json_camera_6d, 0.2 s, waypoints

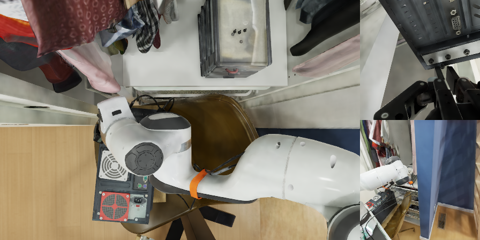R -227 -17 789, -47 -27 84, -48 87 1, 13. Camera 731, 8 -2 -100
{"arm": {"position": [-0.227, -0.017, 0.789], "rotation": [0.736, 0.403, 0.544, -0.484, 0.875, 0.007], "gripper": 0.013}}

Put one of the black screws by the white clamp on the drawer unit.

{"arm": {"position": [-0.229, -0.017, 0.794], "rotation": [0.736, 0.397, 0.549, -0.482, 0.876, 0.011], "gripper": 0.013}}
